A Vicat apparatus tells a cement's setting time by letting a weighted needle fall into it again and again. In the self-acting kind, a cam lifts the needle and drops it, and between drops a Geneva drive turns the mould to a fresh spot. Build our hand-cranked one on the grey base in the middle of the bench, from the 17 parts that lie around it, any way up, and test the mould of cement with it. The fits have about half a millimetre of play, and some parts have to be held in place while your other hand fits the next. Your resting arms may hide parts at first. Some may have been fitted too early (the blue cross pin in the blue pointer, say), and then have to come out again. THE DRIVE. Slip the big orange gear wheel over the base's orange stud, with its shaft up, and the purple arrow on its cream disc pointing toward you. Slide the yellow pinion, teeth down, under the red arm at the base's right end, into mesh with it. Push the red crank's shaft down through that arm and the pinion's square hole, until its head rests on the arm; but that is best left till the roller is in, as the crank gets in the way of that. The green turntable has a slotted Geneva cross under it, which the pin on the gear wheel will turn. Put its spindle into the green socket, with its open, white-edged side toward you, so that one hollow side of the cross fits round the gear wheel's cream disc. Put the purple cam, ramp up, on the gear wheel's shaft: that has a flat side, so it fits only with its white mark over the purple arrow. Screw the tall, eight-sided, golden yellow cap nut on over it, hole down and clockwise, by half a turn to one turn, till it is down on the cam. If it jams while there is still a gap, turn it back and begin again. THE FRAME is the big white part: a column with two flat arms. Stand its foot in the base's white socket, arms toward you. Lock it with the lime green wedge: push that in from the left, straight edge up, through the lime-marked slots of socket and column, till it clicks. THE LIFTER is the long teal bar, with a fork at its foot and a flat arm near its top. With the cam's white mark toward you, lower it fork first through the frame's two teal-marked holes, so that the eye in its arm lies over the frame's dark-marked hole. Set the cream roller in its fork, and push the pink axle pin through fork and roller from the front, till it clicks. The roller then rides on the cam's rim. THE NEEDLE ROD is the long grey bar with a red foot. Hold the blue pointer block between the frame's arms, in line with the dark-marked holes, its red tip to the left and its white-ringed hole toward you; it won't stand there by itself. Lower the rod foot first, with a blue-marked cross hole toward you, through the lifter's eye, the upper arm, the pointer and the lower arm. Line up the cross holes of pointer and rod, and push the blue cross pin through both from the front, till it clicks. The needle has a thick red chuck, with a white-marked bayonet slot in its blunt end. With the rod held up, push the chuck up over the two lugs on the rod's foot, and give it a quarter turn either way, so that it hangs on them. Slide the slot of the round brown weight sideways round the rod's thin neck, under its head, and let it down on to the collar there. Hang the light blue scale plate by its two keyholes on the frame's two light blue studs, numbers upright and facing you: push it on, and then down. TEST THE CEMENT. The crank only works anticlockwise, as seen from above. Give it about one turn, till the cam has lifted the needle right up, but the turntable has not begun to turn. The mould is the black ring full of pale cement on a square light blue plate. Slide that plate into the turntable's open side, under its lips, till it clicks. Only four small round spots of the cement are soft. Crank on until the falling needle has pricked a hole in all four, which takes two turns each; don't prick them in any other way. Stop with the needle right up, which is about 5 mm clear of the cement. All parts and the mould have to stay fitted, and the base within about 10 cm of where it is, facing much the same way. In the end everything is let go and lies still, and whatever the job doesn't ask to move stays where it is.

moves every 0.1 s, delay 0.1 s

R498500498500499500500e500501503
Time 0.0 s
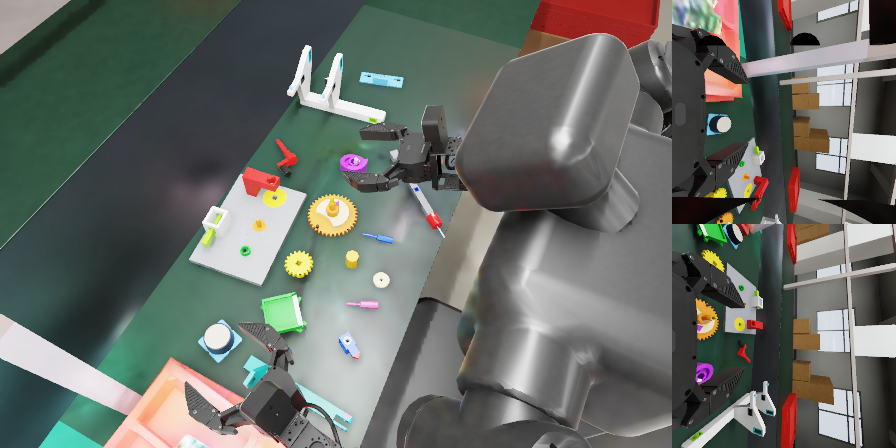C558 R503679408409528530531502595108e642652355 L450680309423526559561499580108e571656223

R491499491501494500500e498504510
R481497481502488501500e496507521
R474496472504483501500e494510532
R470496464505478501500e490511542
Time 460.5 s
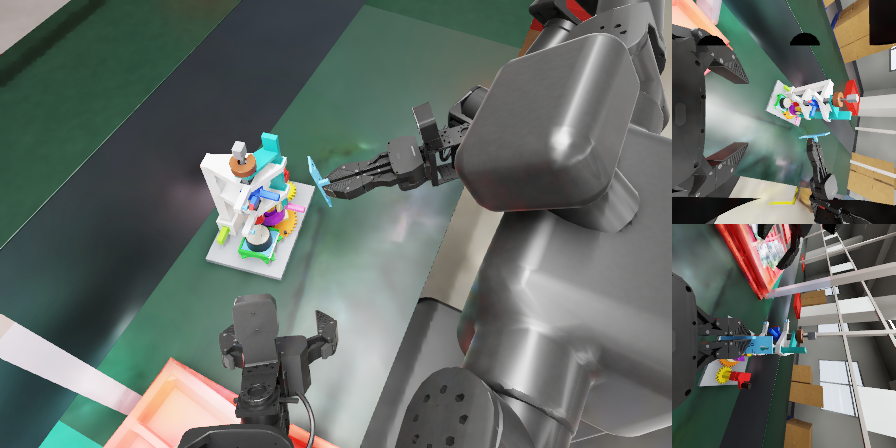C558 R495673380405528485485503599006e612613436 L480674321492572569599499512108e498596196

R481497466499497509494
R487499477499498506494
R487498478500498507494
R483496474500498509494e478530492
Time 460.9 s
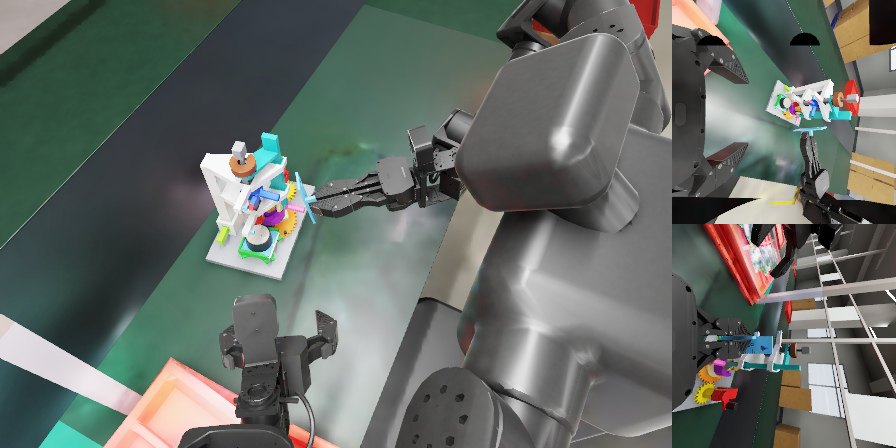C558 R489672370403517482482501598006e601623436 L480674321492572569599499512108e498596196

R480496467499497510494e474534489
R487499479499499506494
R485498479500501506494
R480497478500504508494
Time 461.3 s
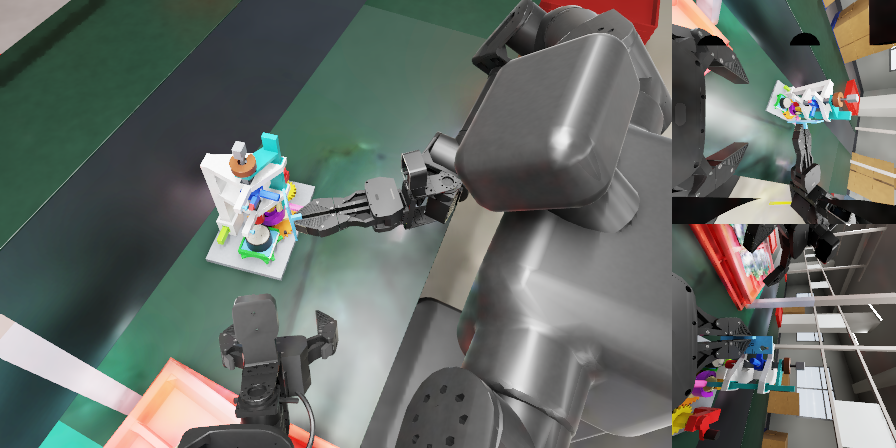C558 R482670360402505481481498598006e591635432 L480674321492572569599499512108e498596196

R483497479499502506494
R484500491500509503494
R481500501500517501494
R489498495499510501494
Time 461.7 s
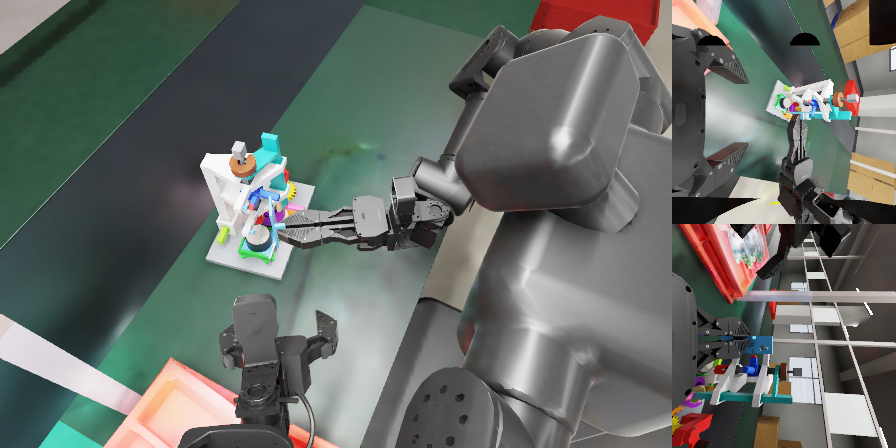C558 R475670356400500492492497600006e583643427 L480674321492572569599499512108e498596196

R490499497499509501494e492517484
R488502503500512500494e490519481
R488499499499511500494
R493499499499506500494
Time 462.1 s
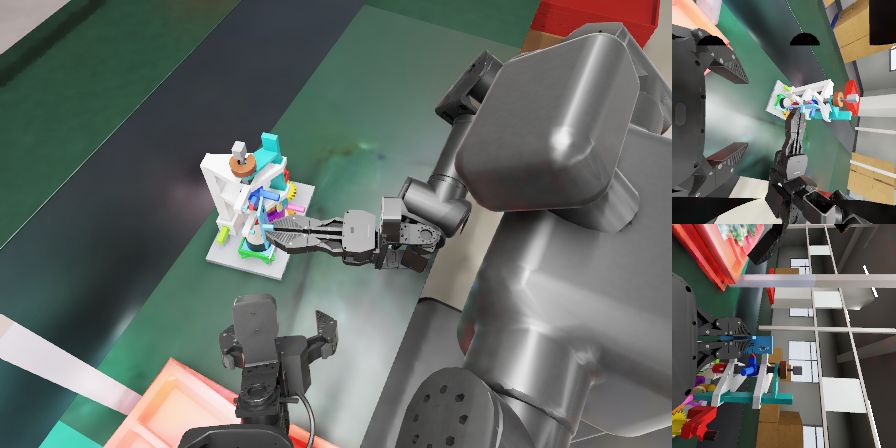C558 R470670356401499510510498599006e577651419 L480674321492572569599499512108e498596196

R494500499499505500494
R493501502500507500494
R492500500500508500494
R492501500499508500494e499516481
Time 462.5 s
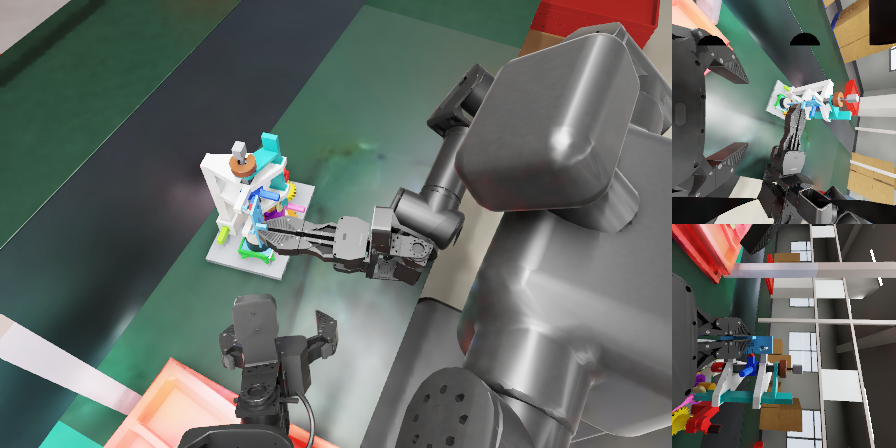C558 R468670356402499518518498598006e574654415 L480674321492572569599499512108e498596196

R492501499499507500494e502517480
R495501501499505500494
R498500501
hold
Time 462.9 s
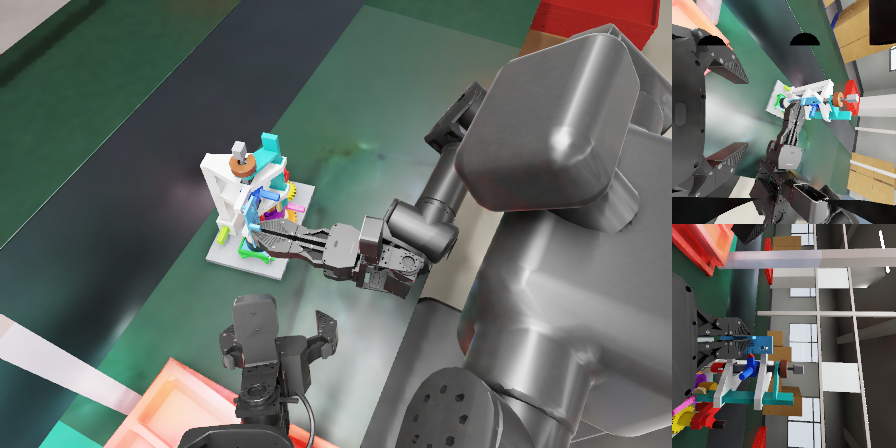C558 R465670356403499526526499597006e573659409 L480674321492572569599499512108e498596196

hold
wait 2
R497500500
R495501500
R494500500
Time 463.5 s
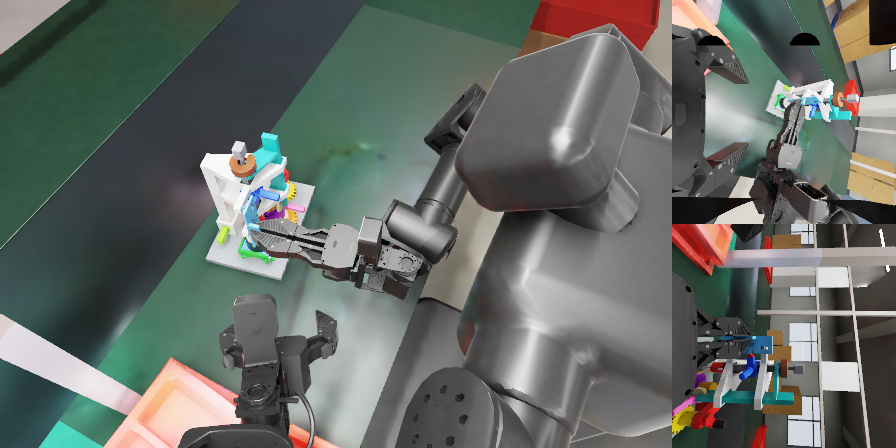C558 R465670357403499526526499597006e574660409 L480674321492572569599499512108e498596196

R493500501e505505494
R493499502e506506494
R494501503
R496500501
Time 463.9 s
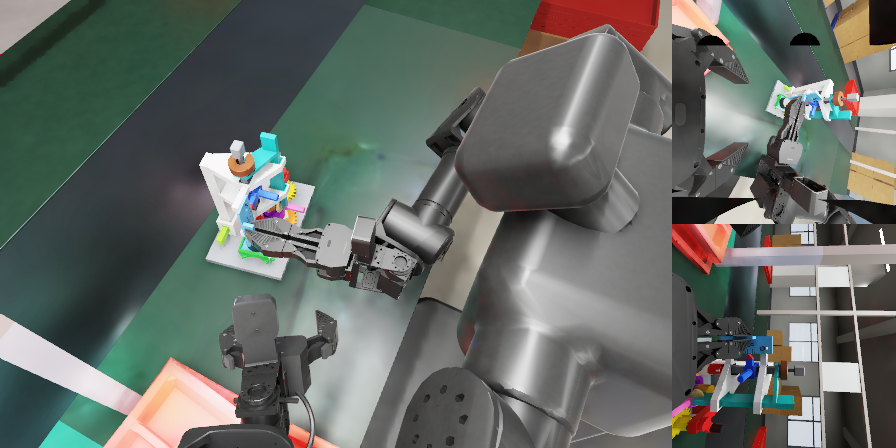C558 R462670357403499526526499597006e574661407 L480674321492572569599499512108e498596196

hold
hold
hold
R498500500500501500494
R496500501
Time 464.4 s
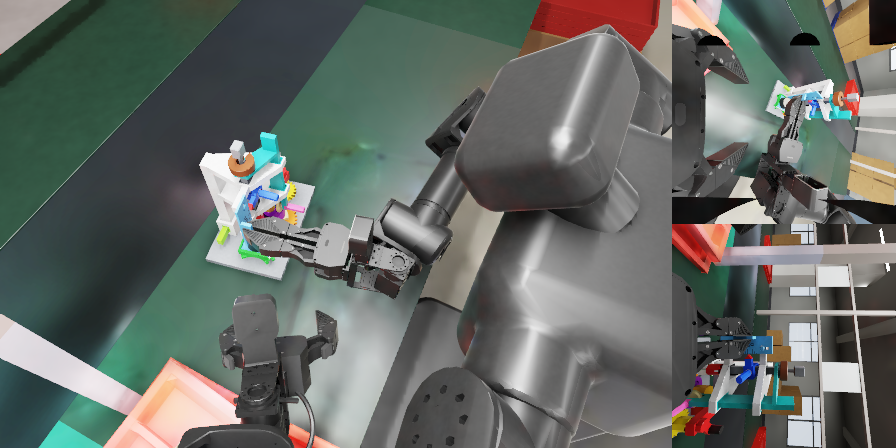C558 R462670357404499527527499596006e574661407 L480674321492572569599499512108e498596196

R497502501
R499504501
R500505501e507506494
R500507500e508506493
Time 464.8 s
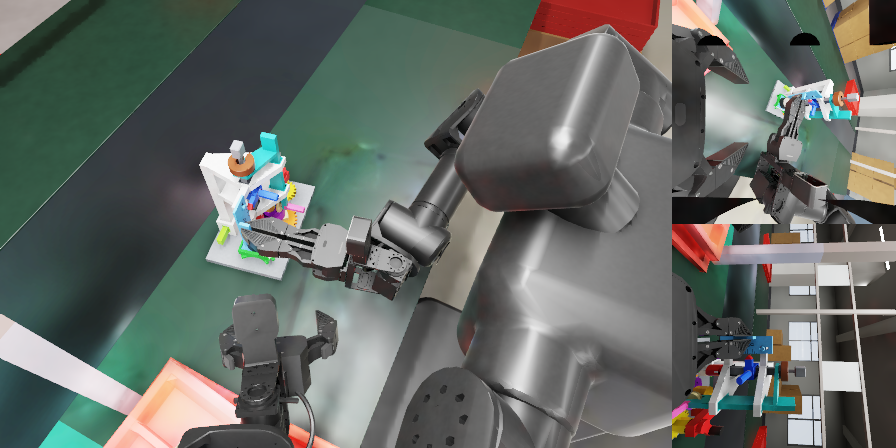C558 R461671357404498527527499596006e574661406 L480674321492572569599499512108e498596196

R500508501
R500508501
R500508501
R500507500
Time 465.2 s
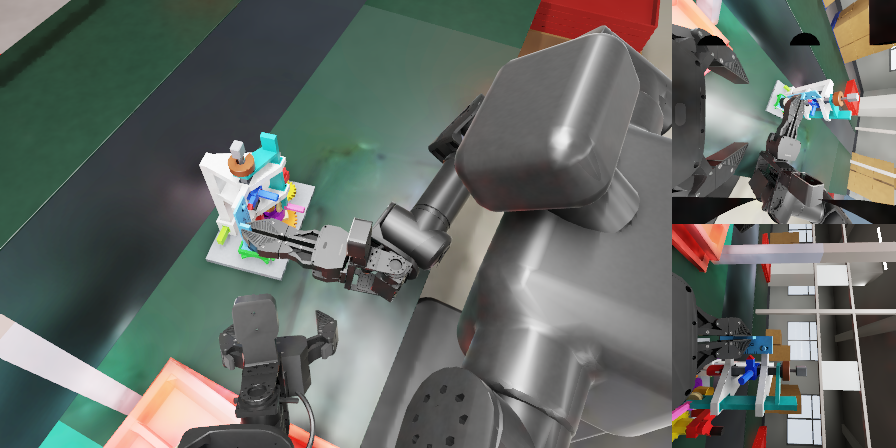C558 R461671357404497527527500596006e576663405 L480674321492572569599499512108e498596196

R500507500
R500507500
R500507500
R500507500
R500507500
R500507500
R500507500
R500507500
R500507500
R500507500
R500507500
R500505501501501499494
R499503501502501500494
R500505501
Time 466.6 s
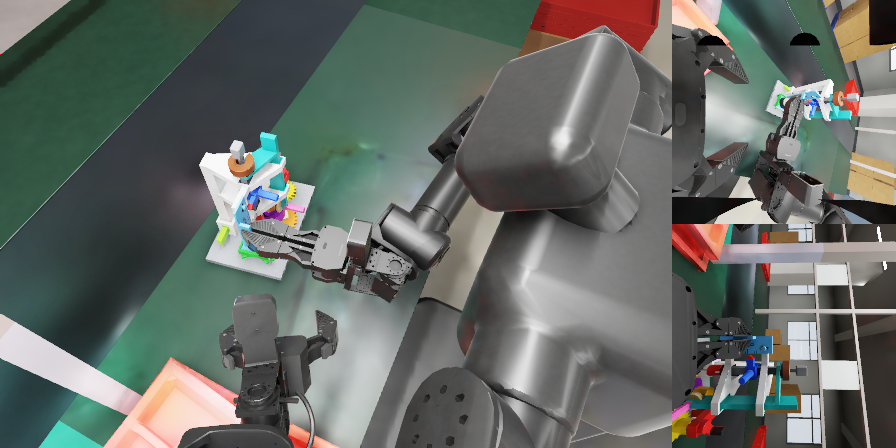C558 R461671357404497528528499596006e576663404 L480674321492572569599499512108e498596196

R500506501
R500508501
R500509500
R500509500e506504495
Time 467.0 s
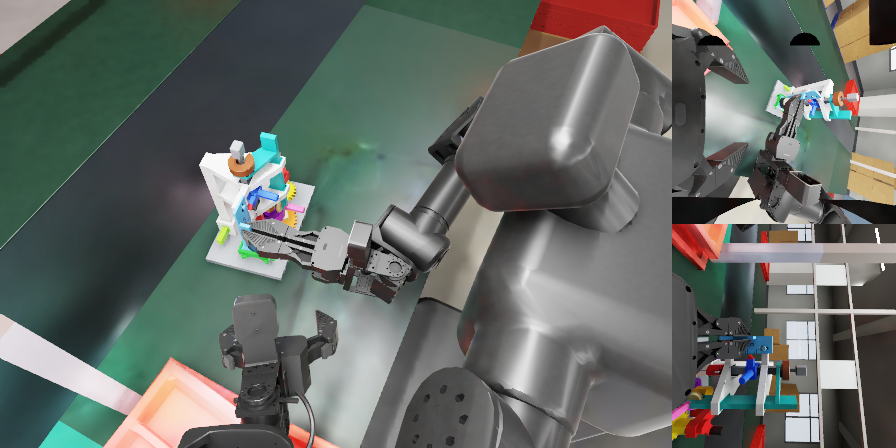C558 R461671357404495528528499596006e576663404 L480674321492572569599499512108e498596196

R500509500e506504496
R500509500
R500507500
R500506500
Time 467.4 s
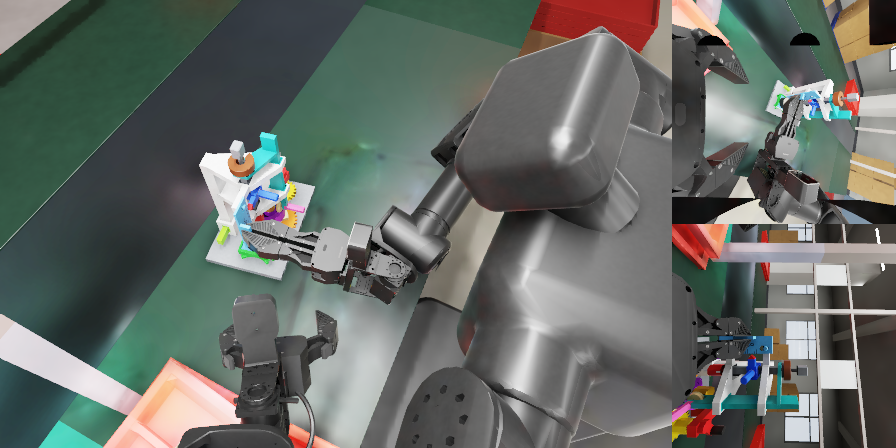C558 R461672357404495528528499596006e577664403 L480674321492572569599499512108e498596196

R500506500
R500506500
R500506500
R500506500
R500506500
R500506500
R500506500
R500506500
R500506500
R500505500500500499514
R500503500499499500512
R500502500499500500510
hold
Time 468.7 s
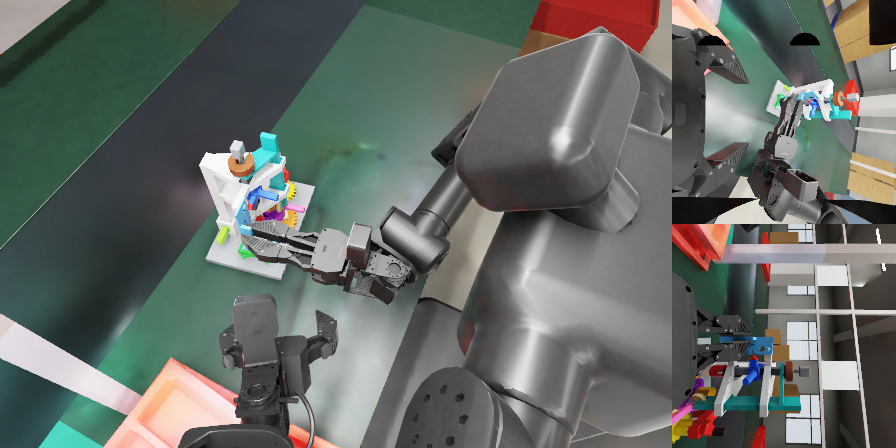C558 R461673357404496527527499596015e577664403 L480674321492572569599499512108e498596196

hold
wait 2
R509499498
R518500495500499501500
R520501495501492500500
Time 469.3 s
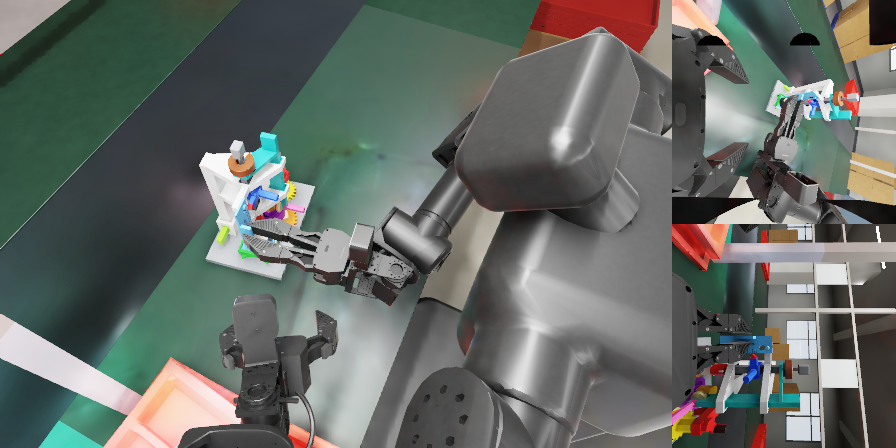C558 R464673357404495528528500596016e579663405 L480674321492572569599499512108e498596196

R518503497501486499500
R517501502501484500500
R517501502500483500500
R510501503501490499500
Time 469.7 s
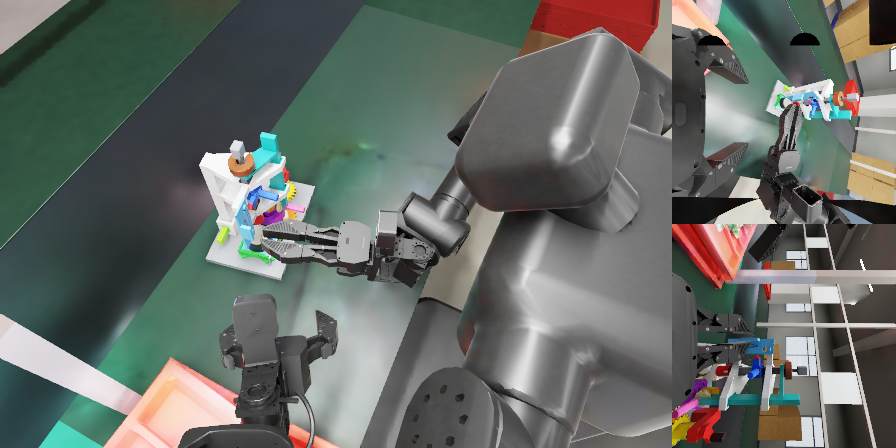C558 R471673355400495505505500600016e586658413 L480674321492572569599499512108e498596196

R508501503501491499500
R509499498500488500500e515487514
R510501504501490500500e516486513
R506501504500495500500
